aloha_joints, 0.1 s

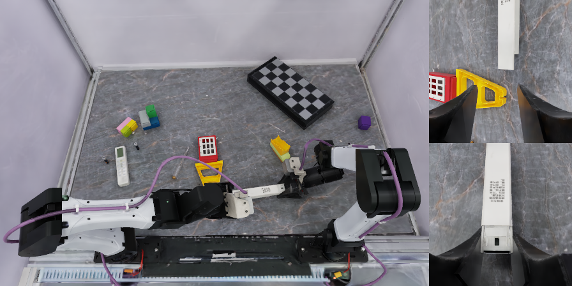R joints 1 94 35 -45 -64 -103, 181 -165 33, -11 90 -42, 99 11 -2, 29. L joints -76 68 37 -8 -15 24, 135 7 118, 43 -66 -62, -88 -14 -46, 45. Camera -164 13 955, 49 3 -87, 0 -100 -3
[-1.319, 1.192, 0.639, -0.143, -0.258, 0.422, 0.54, 0.009, 1.632, 0.605, -0.777, -1.121, -1.795, 0.35]

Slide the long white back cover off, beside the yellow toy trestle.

[-1.145, 1.287, 0.694, -0.121, 0.089, 0.387, 0.55, 0.009, 1.686, 0.568, -0.689, -1.105, -1.809, 0.12]
